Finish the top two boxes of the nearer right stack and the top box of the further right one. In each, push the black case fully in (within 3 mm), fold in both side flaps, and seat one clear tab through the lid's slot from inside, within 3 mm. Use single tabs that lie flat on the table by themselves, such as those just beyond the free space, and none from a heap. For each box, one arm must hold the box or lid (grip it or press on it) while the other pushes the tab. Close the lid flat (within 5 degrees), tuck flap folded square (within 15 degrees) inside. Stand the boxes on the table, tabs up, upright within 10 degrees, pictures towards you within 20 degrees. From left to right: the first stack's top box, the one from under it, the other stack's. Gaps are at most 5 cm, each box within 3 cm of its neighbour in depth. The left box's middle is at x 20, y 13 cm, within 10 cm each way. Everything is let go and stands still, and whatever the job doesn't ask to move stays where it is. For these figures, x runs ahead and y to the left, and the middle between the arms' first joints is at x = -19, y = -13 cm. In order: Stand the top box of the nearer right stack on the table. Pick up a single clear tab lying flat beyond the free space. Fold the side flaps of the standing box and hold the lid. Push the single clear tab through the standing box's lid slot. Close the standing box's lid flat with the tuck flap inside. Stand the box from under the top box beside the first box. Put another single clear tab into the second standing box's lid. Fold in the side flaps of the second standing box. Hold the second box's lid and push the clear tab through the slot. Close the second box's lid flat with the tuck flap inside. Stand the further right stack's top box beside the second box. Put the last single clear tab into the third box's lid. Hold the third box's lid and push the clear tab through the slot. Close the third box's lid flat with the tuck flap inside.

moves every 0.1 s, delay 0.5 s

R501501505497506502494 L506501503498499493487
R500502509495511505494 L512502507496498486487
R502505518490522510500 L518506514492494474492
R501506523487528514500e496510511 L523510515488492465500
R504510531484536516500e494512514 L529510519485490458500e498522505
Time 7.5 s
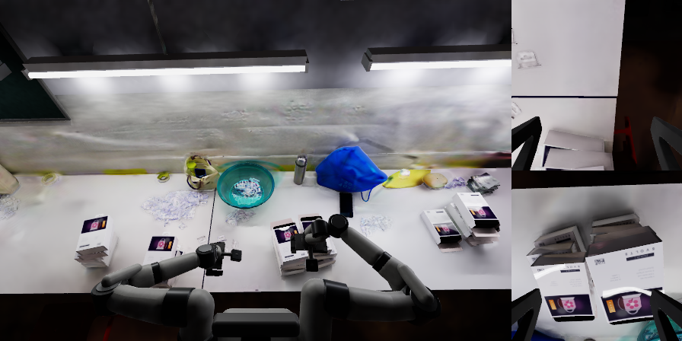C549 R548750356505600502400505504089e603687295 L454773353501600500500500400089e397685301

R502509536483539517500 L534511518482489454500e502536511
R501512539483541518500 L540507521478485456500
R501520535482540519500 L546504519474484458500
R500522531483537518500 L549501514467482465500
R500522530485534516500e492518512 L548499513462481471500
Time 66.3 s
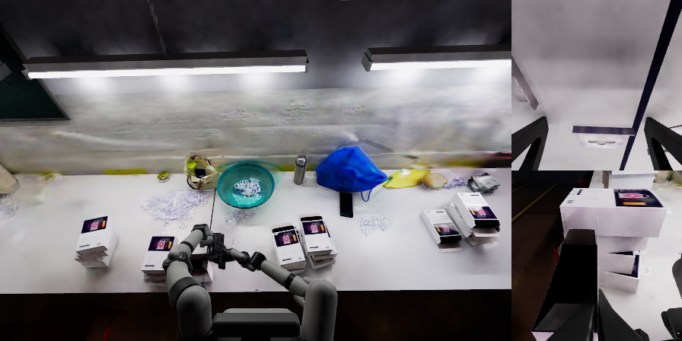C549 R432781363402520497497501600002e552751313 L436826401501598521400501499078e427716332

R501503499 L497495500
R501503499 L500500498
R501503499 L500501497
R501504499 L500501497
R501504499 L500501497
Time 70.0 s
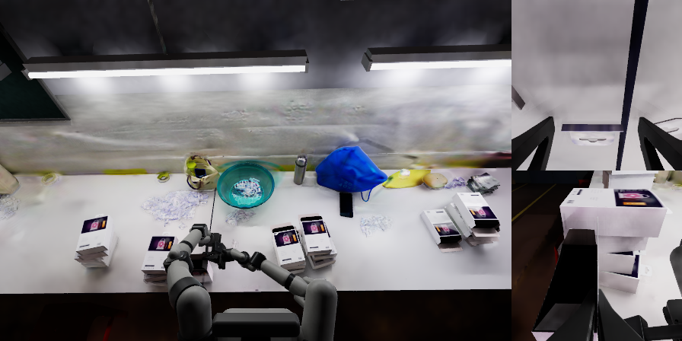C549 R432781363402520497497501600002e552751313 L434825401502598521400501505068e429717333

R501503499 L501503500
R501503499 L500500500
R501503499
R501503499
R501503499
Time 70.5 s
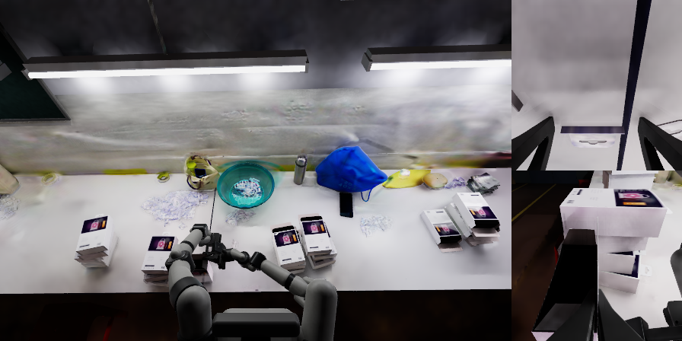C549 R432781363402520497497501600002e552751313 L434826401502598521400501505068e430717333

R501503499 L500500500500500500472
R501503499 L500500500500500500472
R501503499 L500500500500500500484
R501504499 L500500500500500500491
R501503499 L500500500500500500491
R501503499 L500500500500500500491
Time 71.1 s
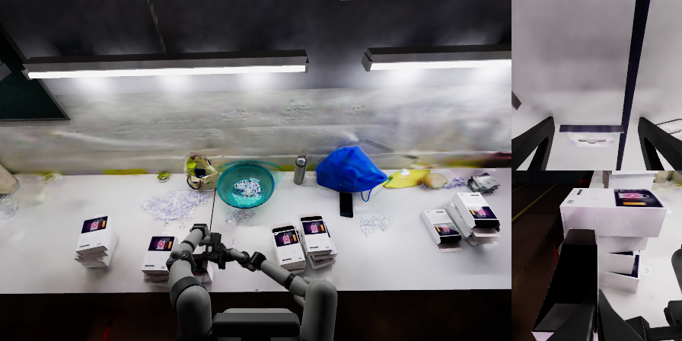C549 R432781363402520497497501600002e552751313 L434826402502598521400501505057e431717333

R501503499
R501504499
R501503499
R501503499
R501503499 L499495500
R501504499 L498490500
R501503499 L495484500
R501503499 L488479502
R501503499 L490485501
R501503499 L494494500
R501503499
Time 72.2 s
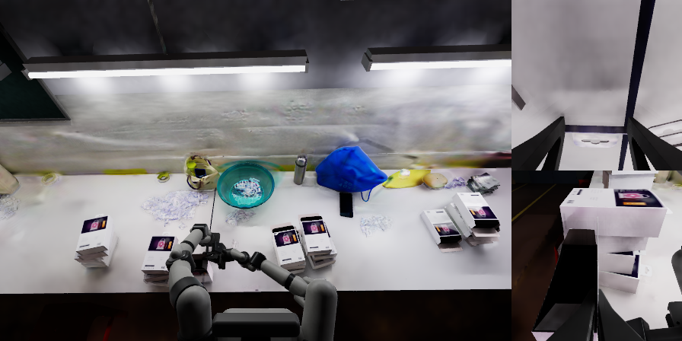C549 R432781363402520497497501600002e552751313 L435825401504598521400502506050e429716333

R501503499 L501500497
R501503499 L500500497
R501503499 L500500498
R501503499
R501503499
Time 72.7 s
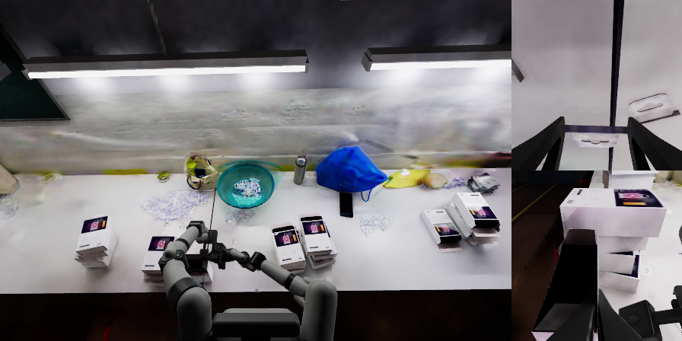C549 R432781363402520497497501600002e552751313 L432819403502597522400501505050e426713332

R501503499
R501503499
R501503499 L496489500
R501503499 L494479500
R501503499 L489468502
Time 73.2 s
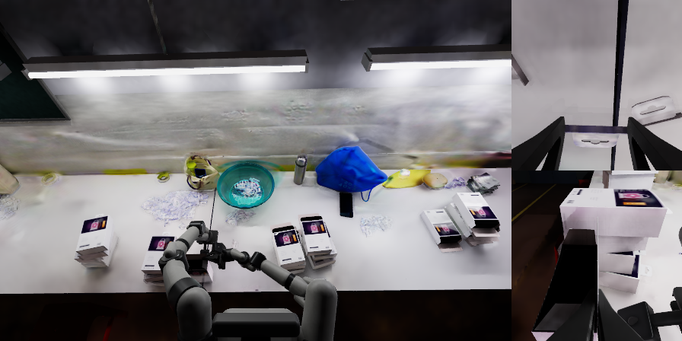C549 R432781363402520497497501600002e552751313 L433820402503598521400502505050e425711332

R501503499 L488463504
R501504499 L488457500499498501490
R501503499 L488453497497498501490
R501503499 L489447496497498500490
R501503499 L489444495496497500490
R501503499 L489445487497497501490
R501503499 L491447483499498501490
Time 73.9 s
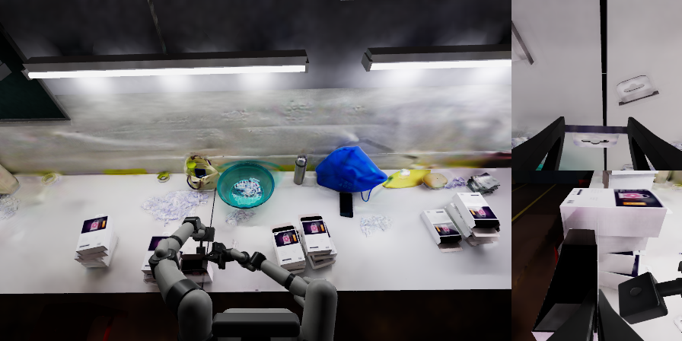C549 R432781363402520497497501600002e552751313 L429806400502598519400502504050e419702329

R501503499 L493453470501498500490
R501503499 L492456462503498501490
R501503499 L494463455507498501490
R501503499 L494468453509497501490
R501504499 L496475448508497500490
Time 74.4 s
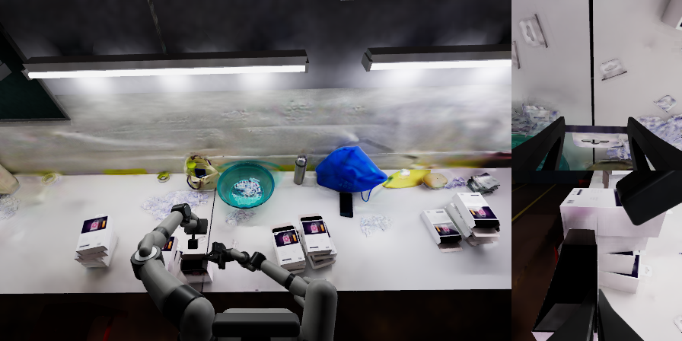C549 R432781363402520497497501600002e552751313 L426781395502599513400502500050e412685321

R501503499 L496480447507497500490
R501503499 L498491446505498500490
R501504499 L497500446503498500490
R501504499 L497516464
R501503499 L499529481
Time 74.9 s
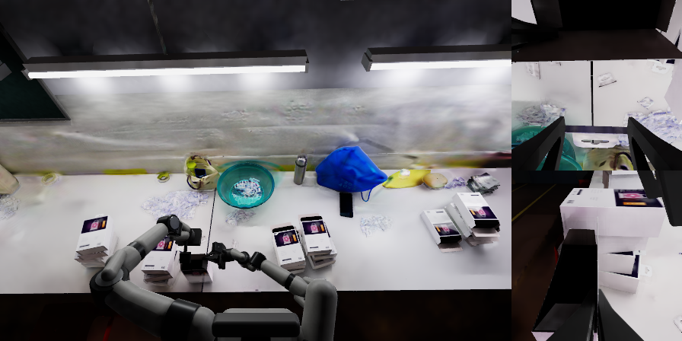C549 R432781363402520497497501600002e552751313 L425765370501598520400501499050e403669297

R501503499 L502532498
R501503499 L505533500
R501504499 L503519504
R501503499 L501507502
R501503499 L501500502
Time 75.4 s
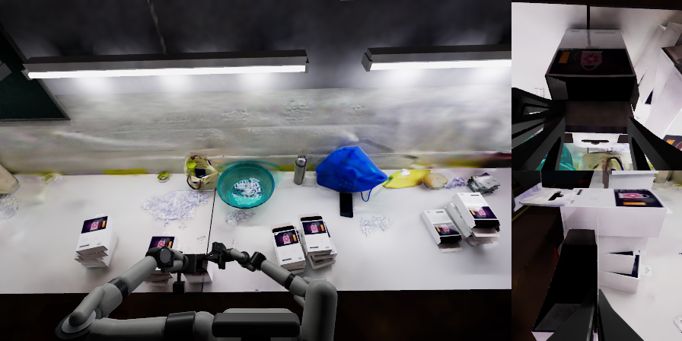C549 R432781363402520497497501600002e552751313 L422769349499597524400500496050e400664278

R501503499 L501500503
R501503499 L501500503
R501503499 L501499503
R501503499 L500499502
R501503499
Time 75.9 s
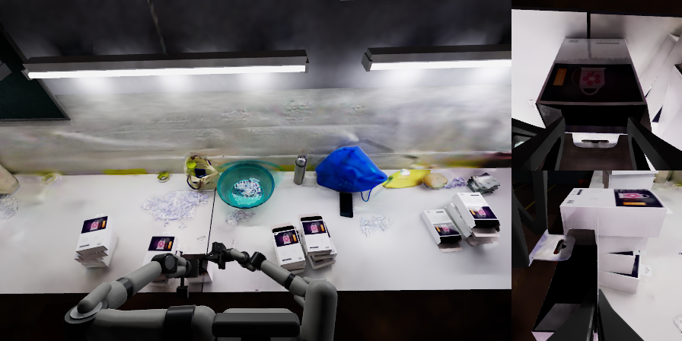C549 R432781363402520497497501600002e552751313 L424778348500597523400501497050e399667282

R501503499
R501503499
R501503499
R501503499 L501502505500499501490
R501503499 L502503508501497500490
R501503499 L503504510501496500490
R501503499 L503505509500496500490
R501503499 L501504510
R501503499 L501502509
R501503499 L500503505
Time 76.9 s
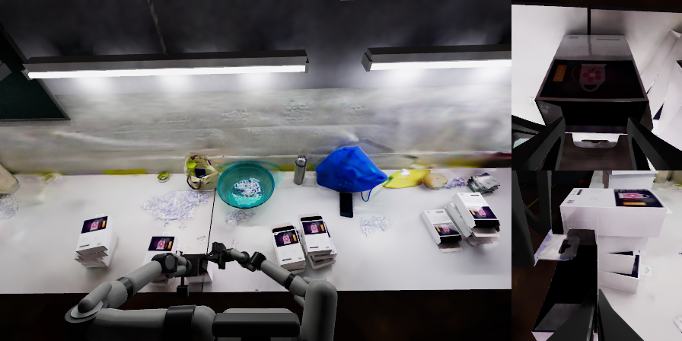C549 R432781363402520497497501600002e552751313 L424778350500597525400501496050e399667283

R501503498 L500502504
R500503498 L501501501
R500503498 L500499501
R500503498 L500498503
R501503498 L499499504
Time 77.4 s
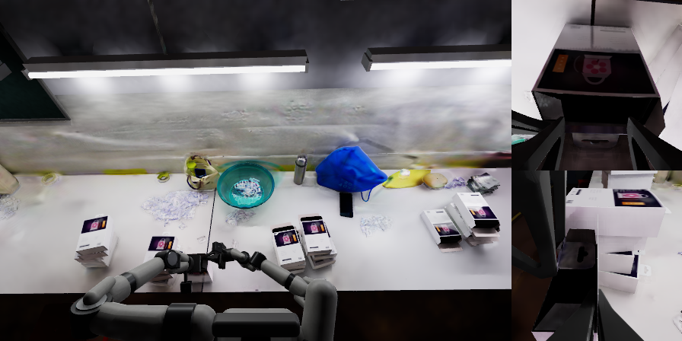C549 R432781363402520497498501600002e552751313 L425779355500597526400502492050e399669287

R500503498 L499500503
R500503498 L500500502
R501503498
R501503498
R500503498
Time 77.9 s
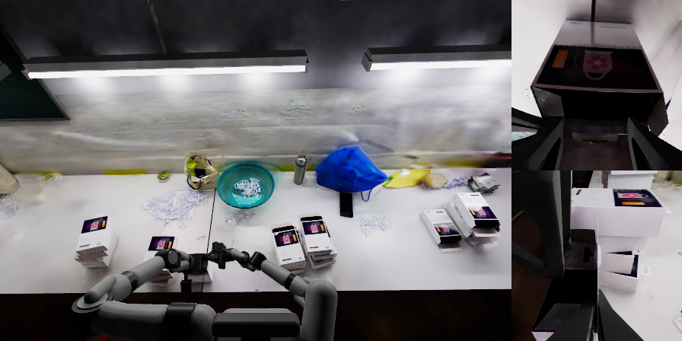C549 R432781363402520497498501600002e552751313 L425779356500597526400502492050e399669287

R500503498
R501503498
R501503498
R500503498
R501503498494499499498 L500500503498500500490
R500503499488499498498 L501500507497500500490
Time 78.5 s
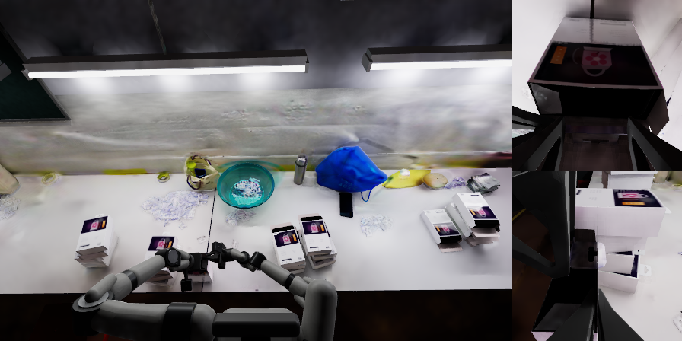C549 R432781363402520497498501600002e552751313 L425779356499597526400502492050e399669288

R501503501482499498498 L500501513496501500490
R501504501480500498498 L501501515495501500490
R501504501482500498498 L500501514494500500490
R501504502485500499498 L501502511493500500490
R501503501491500499498 L501502507495500500490
R501503500497499499498 L500501504
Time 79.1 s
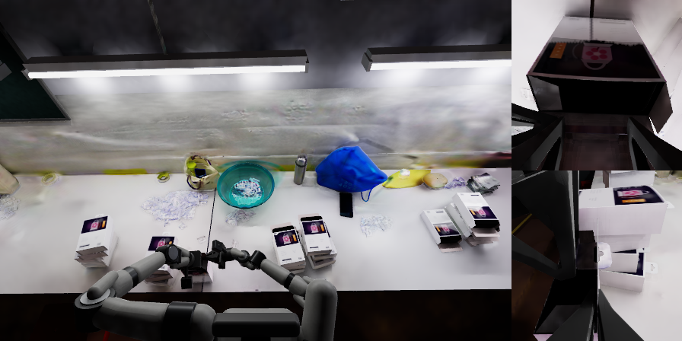C549 R432781363402520494497515599002e551751314 L425779359499598522400501492050e400670292

R501503498 L500500500500500500514
R501503498 L500500501501500500512
R501503498 L500500501501500500509
R501503498
R501503499
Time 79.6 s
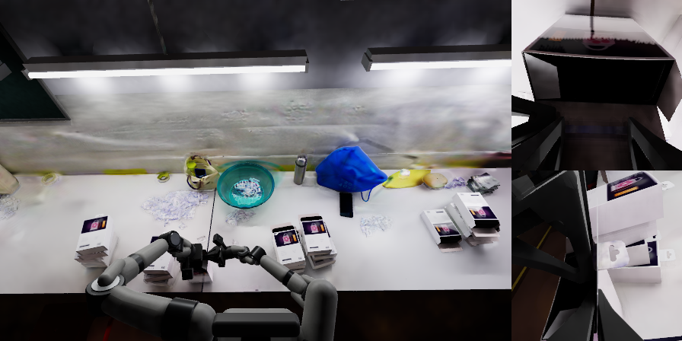C549 R432781364402519490497535594002e550751315 L425780363500599513400501492050e401672299

R501503498
R501503499 L500499496504503500500
R501503498 L500497492507505500500
R501503498 L501497489505504499500
R501503499 L499498489
R501503499 L500499494500500500472
R501503499 L501499497499500500472
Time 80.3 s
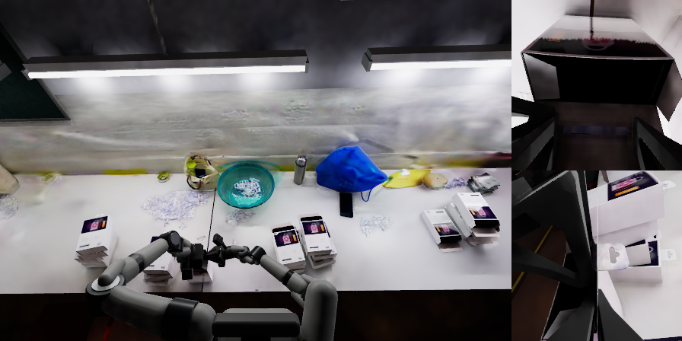C549 R432781364402519490497535594002e550751315 L425780363499599515400500494060e401672298

R501503499 L501499499500500500483
R501503499 L500500498
R501503499
R501503499 L500500498
R501503499
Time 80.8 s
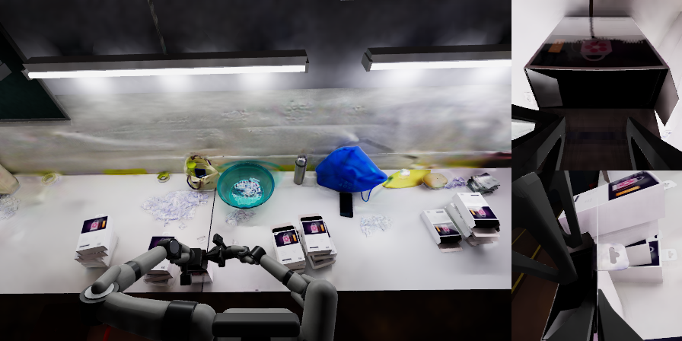C549 R432781364402518489496535594002e550751315 L425779360500598519400501497031e400670293

R501503499
R501503499 L500502504
R501503499 L500504509
R501503499 L499504512
R501503499 L500504512
R501503499 L500504508
R501503499 L500504508
R500503497 L500504506
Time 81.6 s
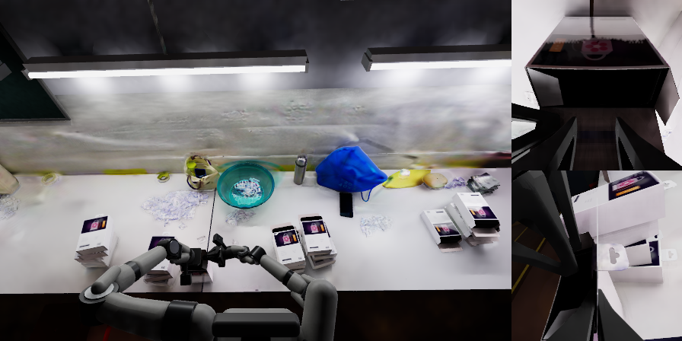C549 R432781364402518489496535594002e550751315 L425779361500598520400501497031e400671294

R500503496 L499504504
R499503494 L499503503
R499503494 L499503502
R500503494 L499503502
R500503494 L499503502
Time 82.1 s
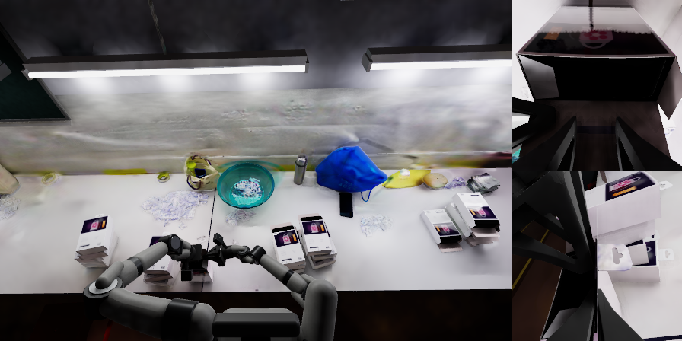C549 R433781365402519491498534594002e550751315 L425779364500598519400501497031e400672296

R499503494 L499503502
R499503494 L499503502
R499503494 L497500492503500500500
R499503494 L494496481506500500500
R499503495 L480494477509500500500
R501503498 L466492484512499500500
R501503497510500499498 L462500493511499501500
R501503497519500500498 L469511494508499500500
R501503496524501500498 L494516498504500500500
R502503498524502500498 L512517498
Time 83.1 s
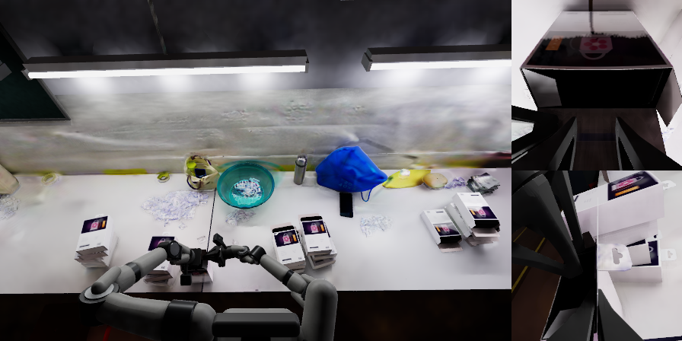C549 R432781364402519489496535594002e550751315 L423779358501597525400502498031e399670291

R502503497514501500498 L525510501
R502503498504500500498 L532505503
R502503499 L524484499496500499500
R502503499 L515466497492500499500
R502503500 L509452506491501500500
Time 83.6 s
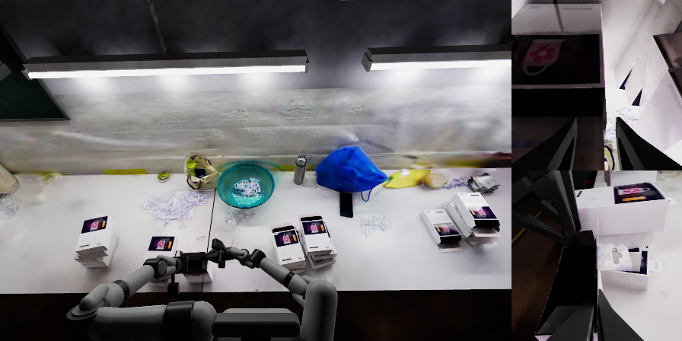C549 R432781363402520495496504600002e551751314 L412782356498593538400500496031e398669283

R502503500 L507452513490500500500
R502503500 L505472521493500500500
R502503500 L500490533
R502503500 L498507528
R502503500 L501516519
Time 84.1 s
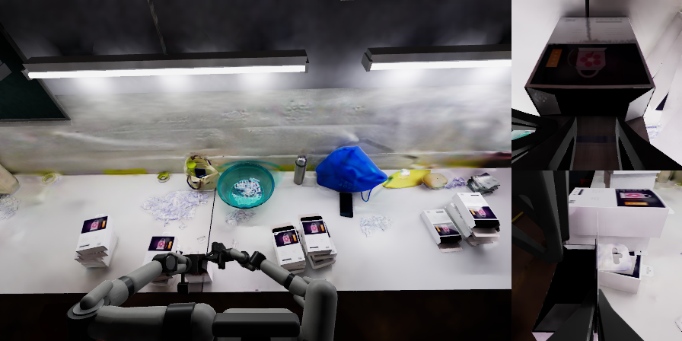C549 R432781363402520496496501600002e552751314 L423773356500596528400501497031e399668285

R502503500 L501517505
R502503500 L501515496
R502503500 L501508489
R502503500 L502504481
R502503500 L500502485
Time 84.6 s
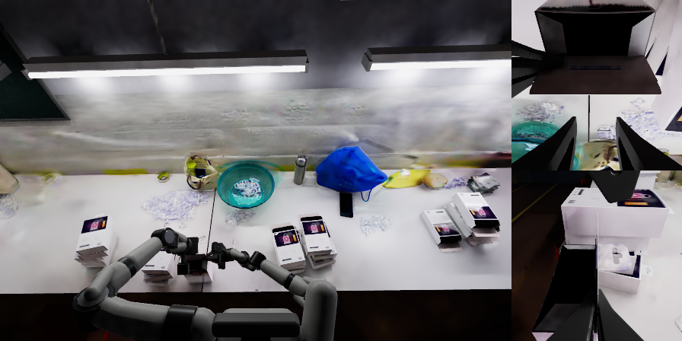C549 R432781363402520496496501600002e552751314 L424767367500597523400501497031e400667291

R502503500 L498502491
R502503500 L500503499
R502503500 L501506500
R502503500 L501507503
R502503500 L500508502
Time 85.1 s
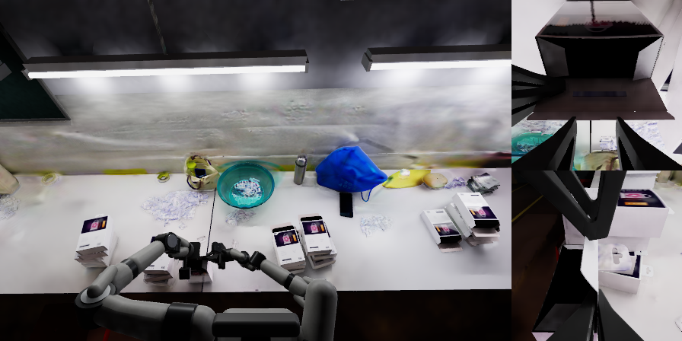C549 R432781363402520496496501600002e552751314 L425771361500598521400501497031e400668291

R502503500 L500506502
R502503500 L499503502
R502503500 L499502502
R502503499 L499501502
R502503500 L499501502
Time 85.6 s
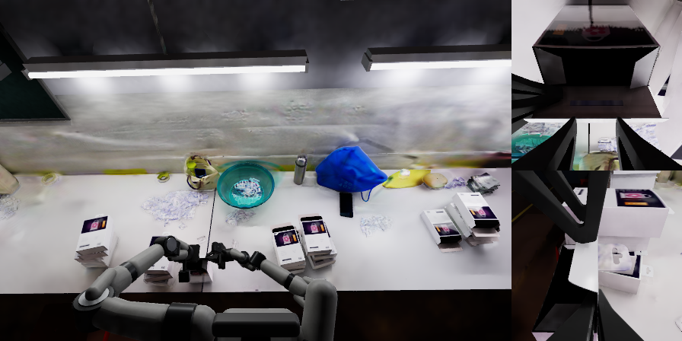C549 R432781363402520496496501600002e552751314 L425773361500597522400501497031e400668290

R502503500
R502503500
R502503500
R502503500
R502503499
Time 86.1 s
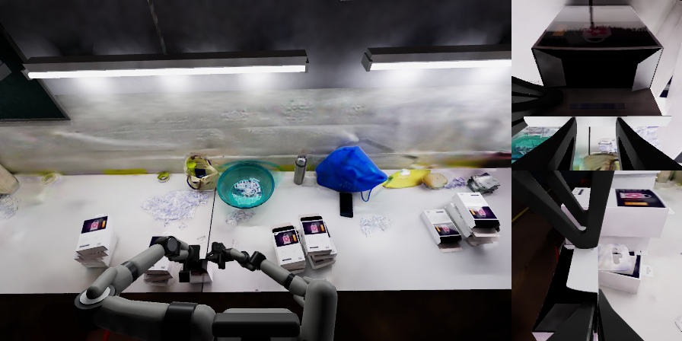C549 R432781363402520496496501600002e552751314 L425773362500597522400501497031e400669291

R502503500 L500491505
R502503500 L500482509
R501503500500501499514 L500485507
R501503499500501499510 L500493503
R500501499500500500508 L499500498
R497495501 L499501496
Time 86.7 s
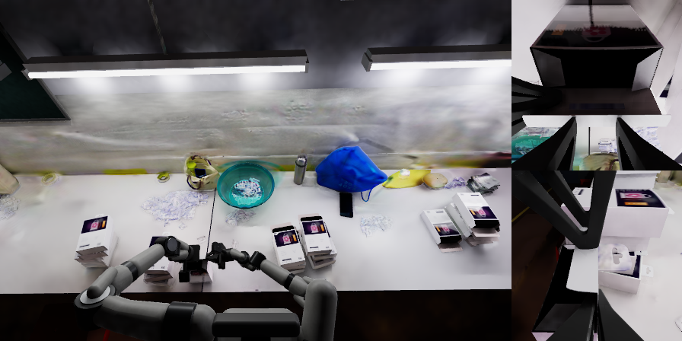C549 R432781363402520496496501600002e552751313 L424773362500597522400501497031e400669291

R498496501 L500501496
R498496501 L500501497
R498496502
R498497502
R498497501500500500488
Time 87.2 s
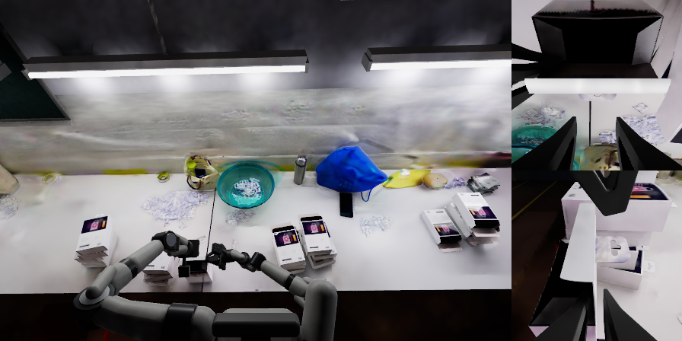C549 R432782362402521496496501600012e552751313 L425769365501597524400501497031e400668291

R499498501500500500488
R499498501
R499498501
hold
hold
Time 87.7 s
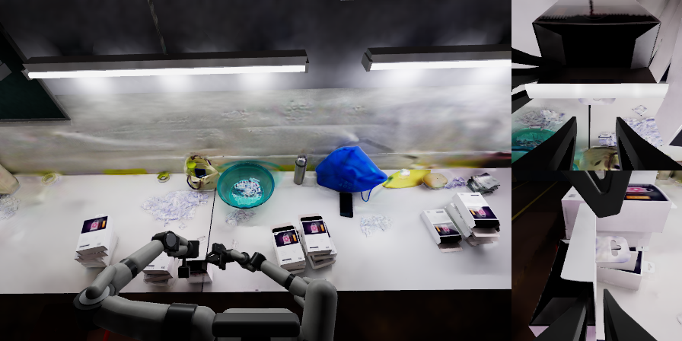C549 R432782362402521496496501600002e552751313 L424769364500597523400501497031e400668291

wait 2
R500502501
R500505500
R500504500 L500502504
R500504499 L500504508
R500503498 L500504501
R501504498 L501502494
R501503497 L501502491
R500503497 L499502493
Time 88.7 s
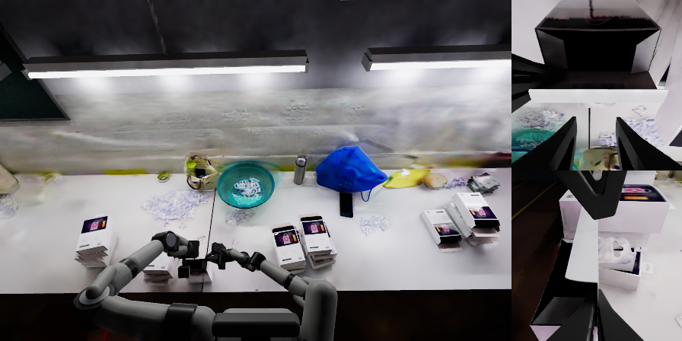C549 R432782363402521497497501600002e551751313 L425769364500597523400501497031e400668291

R500503497 L498502500
R500503497 L500504502
R500503497 L500505503
R500503498 L501507503
R500503498 L500504503
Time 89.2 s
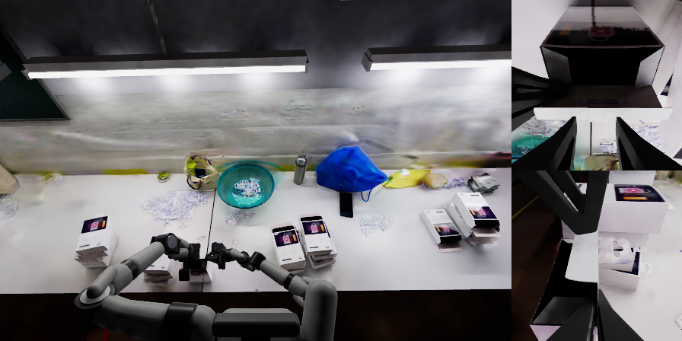C549 R432782363402521497497500600002e551751314 L425772361501598521400501497031e400668291

R500503497 L501502504
R501503497 L499500504
R501503497 L500500504
R500503497 L499500504
R500503498 L499499504
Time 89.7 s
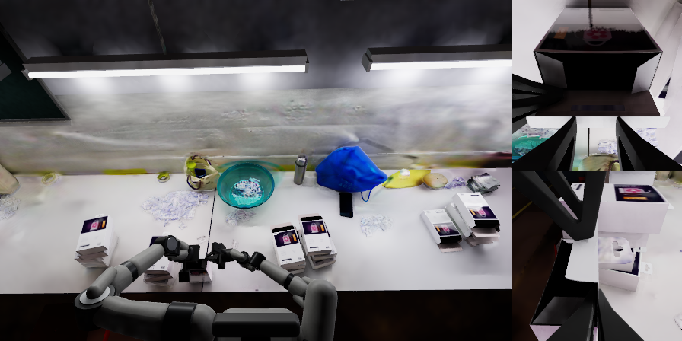C549 R432782363402521497497500600002e551751314 L425774361500598521400501497031e400669291

R501503498 L500500503
R501503498 L500500502
R501503498
R501503498
R501503498
R501503498
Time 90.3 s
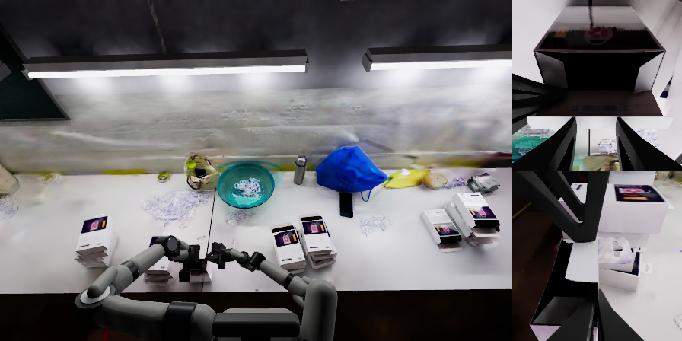C549 R432782363402521497497500600002e551751314 L425774362500598522400501497031e400669291

R501503498 L500501501
R501503498 L500502501
R501503498 L500502500
R501503498
R501503498
R501503498
R501503498
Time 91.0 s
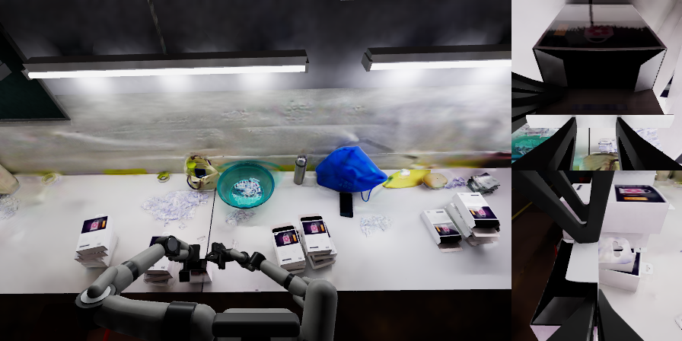C549 R432782363402521497497501600002e551751314 L425774362500597522400501497031e400669291

R501503498
R500502498
R501503498
R501500498500500500532 L500496498497500500500
R501497498500500500532 L500491496494500500500
R509495499500500500540 L500491501488500500533
R516495499499500499531 L500494508485500500533
R528495501500500499520 L502498520488501500521
R533491503501500500507 L504504521489501499500
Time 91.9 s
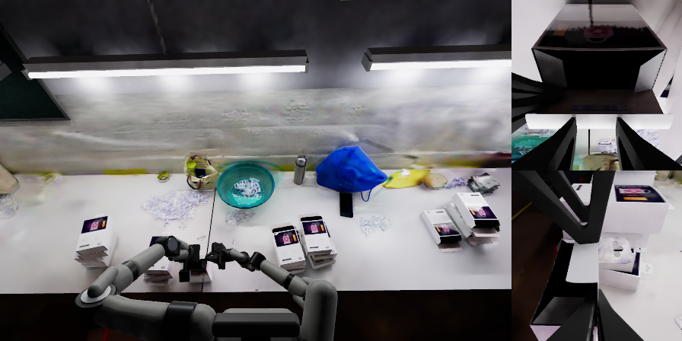C549 R432782363402521497497501600009e552751313 L425774362500598522400501497031e400669293

R530488505 L503512505493501499500
R523486506 L504515490
R510486504 L502512474
R503489504 L500505471
R499489504 L500503474
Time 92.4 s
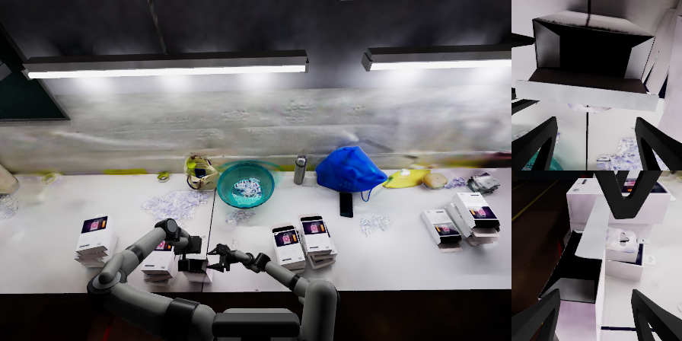C549 R441784361403523496496503600059e558750312 L424772368501600503400501496063e402672301

R499488504 L499505479
R499488504 L499509486
R499489504 L500513489
R499492503 L502513494
R499496501 L503512494
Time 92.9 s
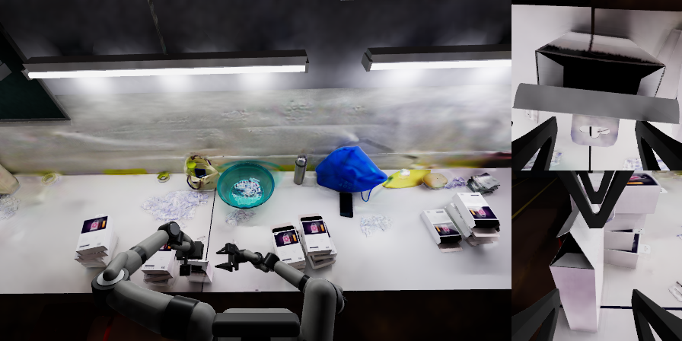C549 R447783362403523496497503600059e564748310 L425778359501600499400501497063e402674302

R499496500 L502510497
R499498500 L502510499
L502507499
L501503499
hold
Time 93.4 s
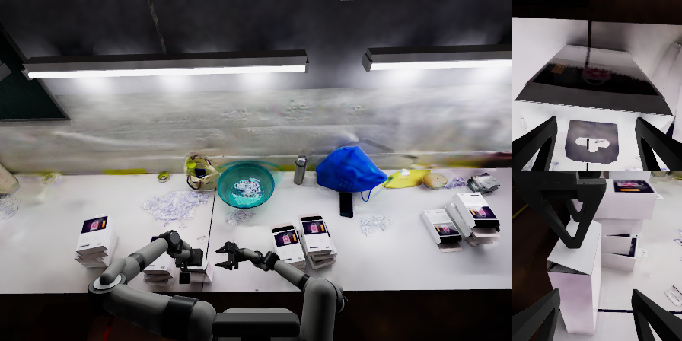C549 R447780363402522497497502600059e564748311 L424783355501600500400501496063e401675300

hold
R510493500500500495525 L500488501500500500513
R519486500500501491525 L499476503500500500513
R541485507501501487514 L505472521496493500508
R557492511500501485500 L510475538493485500500
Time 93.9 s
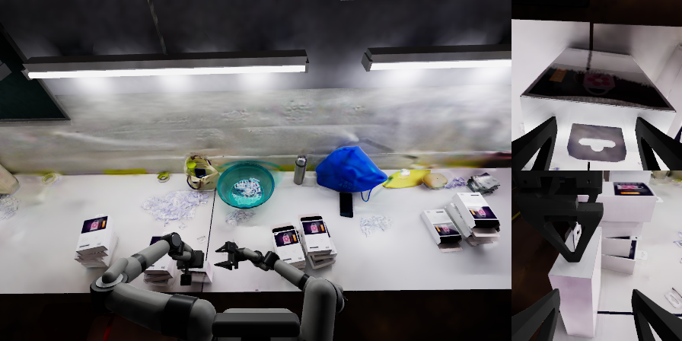C549 R447780363402522496497501600059e566747311 L425786355501600500400501497063e401676301

R569502515500501484500 L528494542486474495500
R571504517501501486500 L544509531478466490500
R570506515500501488500 L553514514471463486500
R569506515500501488500 L557510503469461484500
R568504515500500489500 L557504498470461484500
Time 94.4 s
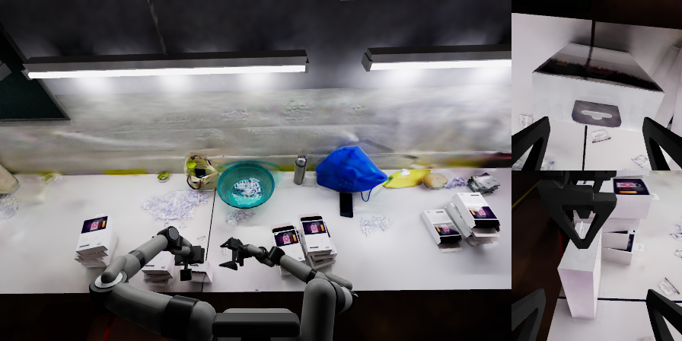C549 R459774364406535497497502600083e575738312 L425778363501600496401501484075e403676305

R568501515500500489500 L555501497470460484500
R569503516500501489500 L554501496469460483500
R572506517500502488500 L556501494469461482500
R571505516500501488500 L556501496467463482500
R570503516500501489500 L554500499466464483500
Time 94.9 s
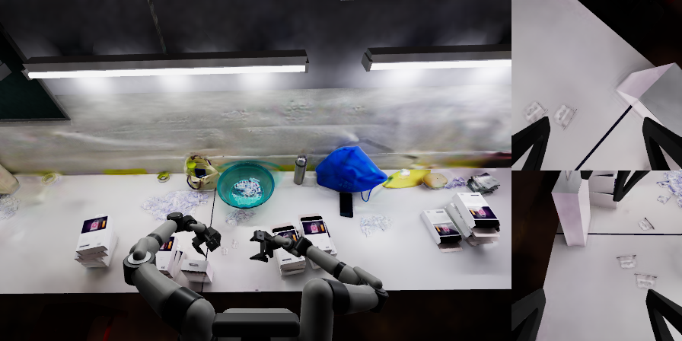C549 R493775372415553497498502600083e591720308 L451780371539585464434498425075e411688321

R570503517500501489500 L550502503462467484500
R570504516500501488500 L550503503460470482500
R569504515500501488500 L547506506457474482500
R568502515500501489500 L541510506455478483500
R569503515500501489500 L536516509457482486500
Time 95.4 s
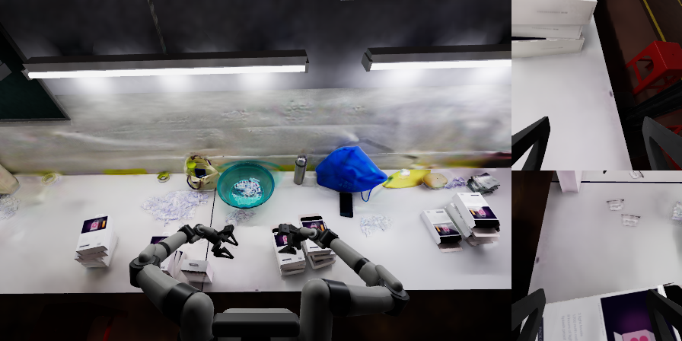C549 R526776379426567498499502600083e598708304 L476781372583547471493457410075e412699322

R569503515500501489500 L534520510459486488500
R563503515500501490500 L525522508468492493500
R555502514500500491500 L519520506478497497500
R542503511500499493500 L510509505490499499500
R535502509500500495500 L506498504
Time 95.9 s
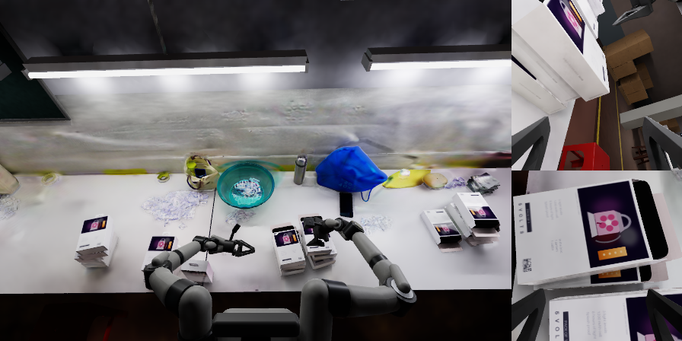C549 R560777387440580499500502600083e599703304 L497786375599508493505406466075e418715325

R516502505 L502495502
R504502502 L500495502
R498501500 L500495502
R498501500 L500496502
L500497502
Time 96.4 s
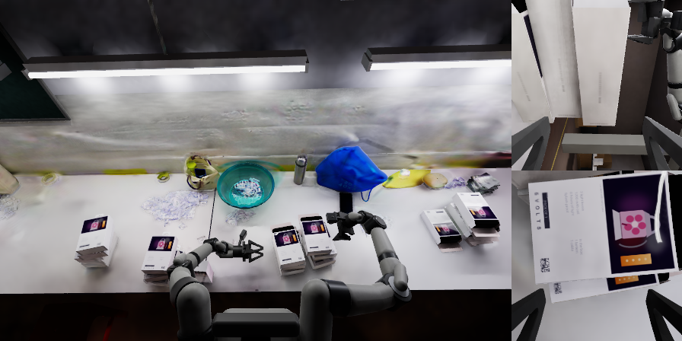C549 R587778393452588499501501600083e598705307 L505795377600502499502400500075e430725329

L500497502
L500498502
L500498502
hold
hold
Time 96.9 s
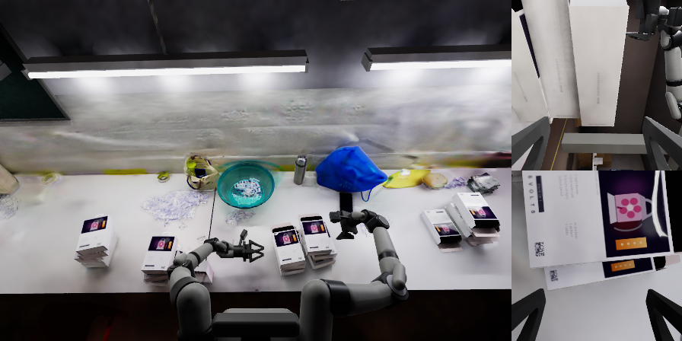C549 R589778393453588499501501600083e597706308 L505794377600502499502400500075e430725329

hold
R499513502 L508500500
R498525503 L515500500
R495541505 L522501500
R494552505 L528500499
R483542502499503501500 L529501499
R471524499500506501500 L527501499
